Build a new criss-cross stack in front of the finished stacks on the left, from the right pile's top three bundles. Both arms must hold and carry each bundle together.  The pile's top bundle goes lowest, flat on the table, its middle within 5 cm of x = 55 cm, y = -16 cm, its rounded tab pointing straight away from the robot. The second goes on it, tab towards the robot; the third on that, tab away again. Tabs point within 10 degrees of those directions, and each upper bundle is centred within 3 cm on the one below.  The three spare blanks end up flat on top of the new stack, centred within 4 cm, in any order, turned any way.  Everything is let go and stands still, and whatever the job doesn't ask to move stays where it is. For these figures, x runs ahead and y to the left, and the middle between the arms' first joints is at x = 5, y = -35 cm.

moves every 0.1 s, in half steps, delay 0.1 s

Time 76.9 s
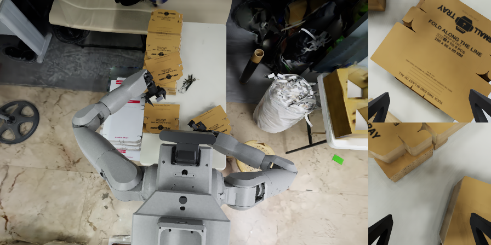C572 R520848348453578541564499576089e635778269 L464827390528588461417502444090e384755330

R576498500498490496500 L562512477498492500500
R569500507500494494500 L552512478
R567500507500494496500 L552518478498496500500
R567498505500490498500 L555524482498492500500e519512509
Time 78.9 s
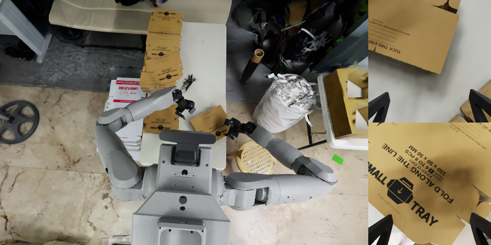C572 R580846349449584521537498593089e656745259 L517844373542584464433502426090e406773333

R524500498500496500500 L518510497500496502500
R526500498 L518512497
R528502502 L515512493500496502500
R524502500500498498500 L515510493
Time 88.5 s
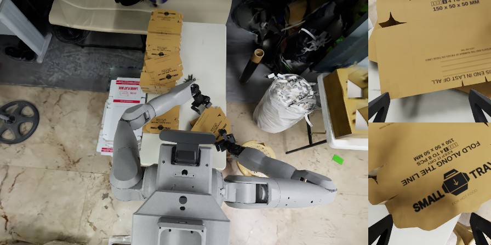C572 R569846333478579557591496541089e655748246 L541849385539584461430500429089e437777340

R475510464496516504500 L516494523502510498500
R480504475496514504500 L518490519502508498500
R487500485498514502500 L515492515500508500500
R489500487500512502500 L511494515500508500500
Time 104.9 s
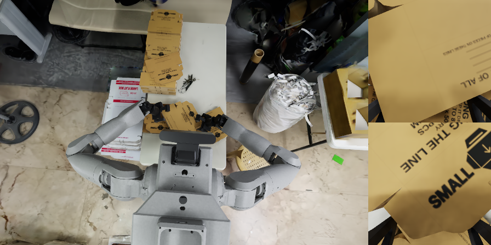C572 R531851359445582514525499597080e636774279 L471847375549587508509504401084e372774294

R412412503507488517500 L589458459491514463500
R410414501505488514500 L591460459491514459500
R410420499505488516500 L591460457491514461500
R410426501506488520500 L591456459491514467500
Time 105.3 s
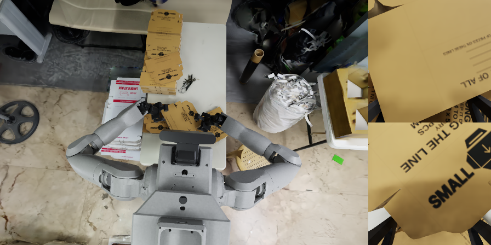C572 R531848359451586513524499597080e636773281 L471848375556583507510502400084e371775293

R410432501508488525500 L593452459494514470500
R412432503508488525500 L593452459494514472500
R412432503508488527500 L593450461496514472500
R412432503508488527500 L593450459496514472500
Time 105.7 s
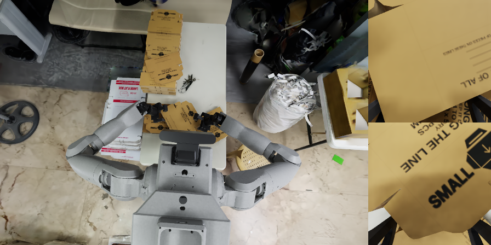C572 R531848359452587513524499597080e635773282 L470848375556582506510501400084e371775292

R412432503508488527500 L593450459494514472500
R412432503508488527500 L593450461496514472500
R412432503508488527500 L593450461496514472500
R412432503508488527500 L595450461494514472500
R412434505508486525500 L591448461496514472500
R412434507508486525500 L587450461496512472500
R408434507508484525500 L585450459496510472500
R404436505508480525500 L581448458496508472500
R398438506506476526500 L573446454496502472500
R394440504504474528500 L569444453496500472500
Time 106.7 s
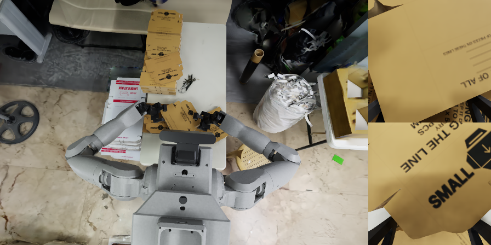C572 R530847361452587511520498598080e634773285 L469848375557582509514502401084e370775290

R388440507504472528500 L564444451496498472500
R386440507504470526500 L563444453498496472500
R382440507502466526500 L559442453500492472500
R378442507502464526500 L555440456500490472500
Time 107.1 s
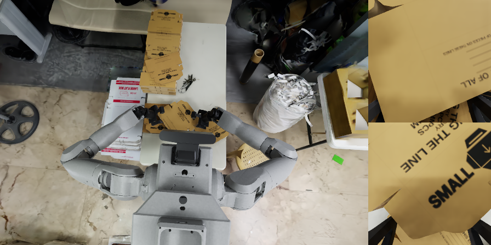C572 R526848365451587505509499600080e631773291 L464849371555582516526501403084e366772283

R374444506500462524500 L551440458502488472500
R372446502498462524500 L549440462504486472500
R369448498498460524500 L550438466504484472500
R369450494496462524500 L548436470506484471500
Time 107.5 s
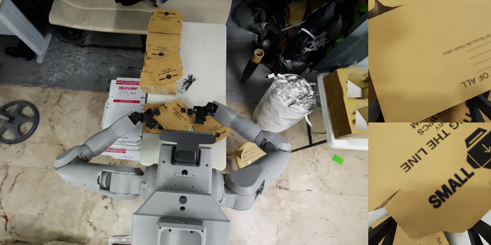C572 R520848371450587497492499600079e624773301 L457848366552582525542502409084e361768275

R369452490496462522500 L548434476508484471500
R369452488494462523500 L547434480508482473500
R369454486494462523500 L545432486510482473500
R368456484494462523500 L545432490512482475500
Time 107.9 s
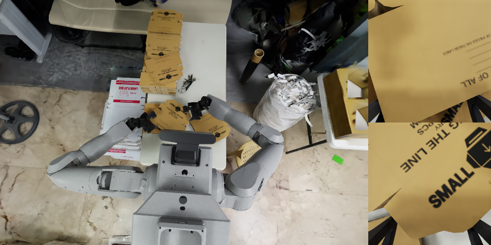C572 R512848377452587488474500597079e615773312 L451848361547581534557502418084e357764268

R366456482494464521500 L542432495512480475500e497500462
R366456480492464521500 L540434497514480475500e499502462
R364458478492462521500e408514549 L538436499514478475500
R364462476492462521500e405514545 L540436501514478475500
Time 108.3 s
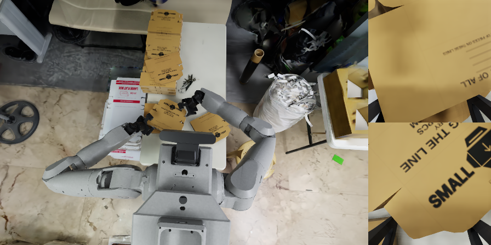C572 R504847383455587480458500591078e604773321 L447848357540581543571502429084e356762261

R363466470491464519500 L537434509516478477500
R363460472492466521500 L533430515516478479500
R367458470492468521500 L536430519518480477500
R371462468490470521500 L536432525520482478500
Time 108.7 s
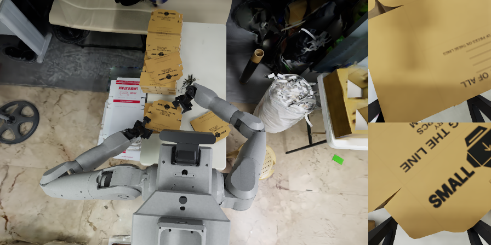C572 R495848387458587472444500583078e592773328 L443848352532582548581502442084e355761255

R377466463489474519500 L538436529520486478500
R383470461491476519500 L541436533518488479500
R390470458491480519500 L543436537521490480500
R394470456491482519500 L543434541521492480500
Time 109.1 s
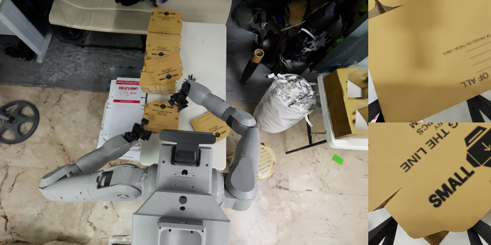C572 R489849390461587468436500577078e583772332 L440849350527582551587502450084e355761252

R402468453489484519500 L545434543520494478500
R404468451489486519500 L546432545523498480500
R408472449489488519500 L546436547523500480500
R414476447489490519500 L548440546521500480500
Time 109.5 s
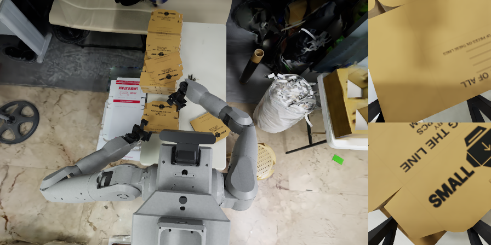C572 R487850391463586466434500575078e579772333 L440850349526582552588502453084e356762250

R415478444489490519500 L548442546521502480500
R415480440489490517500 L546444547521502482500
R415482440489490517500 L544444547519502482500
R415486440489490517500 L544446547519502482500
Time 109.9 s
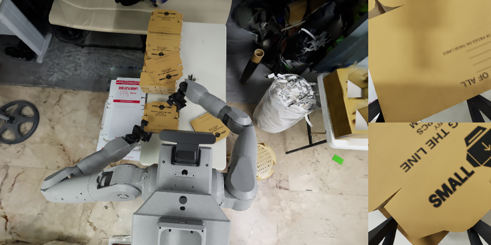C572 R487851391463587466433501575078e578773333 L440851349526582552589501453084e356763250

R415484440489490517500 L542446545519502484500
R415482440491490519500 L542444545519502484500
R415482440491490519500 L542442545519502484500
R415482440491490519500 L544442545519502484500
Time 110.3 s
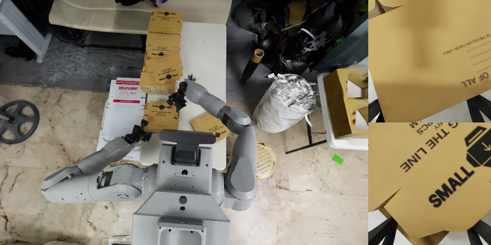C572 R487851391464587465433502575078e578773333 L440852349526582551588501453084e356763250

R415480440491490519500 L544442547519502484500e510516501
R415482440491490519500 L542442545519502484500
R415482440491490519500 L542442545521502484500
R500500500500500500500 L500500500500500500500
R500500500 L500500500500500500500
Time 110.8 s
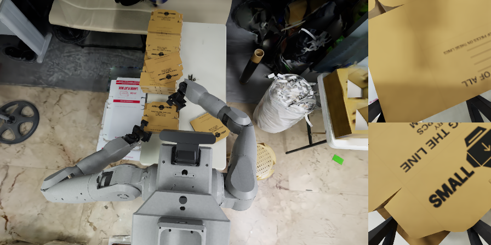C572 R487852390464587466433501574078e578772333 L440852348526582551588502453082e356763250

R489496493 L505490508
R487496491 L505490508
R487496491 L504492506
R494496494 L498488500502500498514
R498496500 L490484495
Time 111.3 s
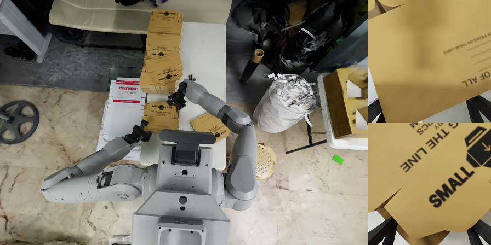C572 R487852390464587466433501574078e578772334 L440852348526582551588502453084e356761250

R502494504498498502512 L487480491504500498506
R507492508498498502512 L481486485
R509474509500500500508 L485474483
R511456509 L489456487
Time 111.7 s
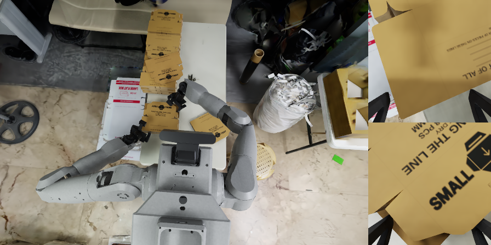C572 R486851390463585464432501573089e578771334 L437848347527581553589501454089e353756250

R513434515496506504489 L496458494
R514418521493512509488 L498474496
R512418525493516509493 L498488496500502500500
R522436530489522509481 L500486496500500498500
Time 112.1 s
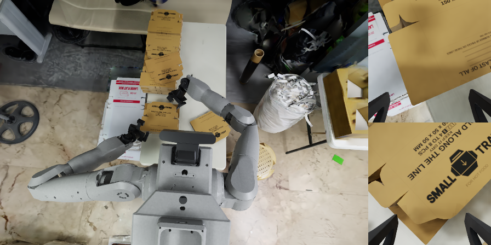C572 R487837392456582463437501578077e583769334 L436842347527580554588502453089e349748252

R527448532483528513481 L498480496502500498500
R531460536483532513471 L498476500
R535474533481532512482 L496478498502502500500
R533488532481532514488 L498480496502502498500
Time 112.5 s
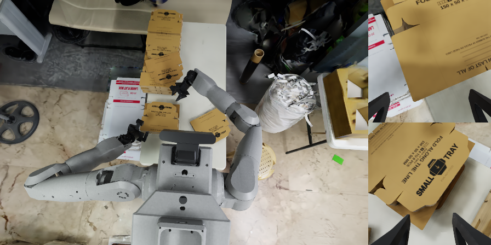C572 R490825399441572465453505588037e587768333 L436838346528579555588501453089e348744254

R528494530481532514500e510528477 L498478496
R526504530481532514500e506530475 L496480496502502498500
R526510528479532514500 L498478496504502498500
R526516528479532514500 L496480496504502498500
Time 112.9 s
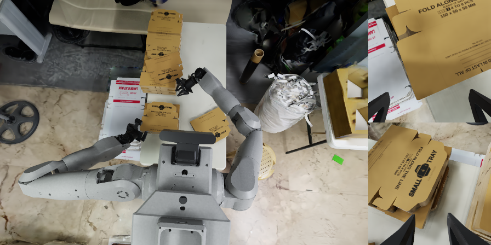C572 R493823405426561470472513595037e588772330 L435834347530576557588500453089e345737257

R526514530479532514500 L498482494504502498500
R527512532481532514500 L496482494
R527510532481532514500 L496482494504502500500
R526512530479532516500 L496482494504502498500
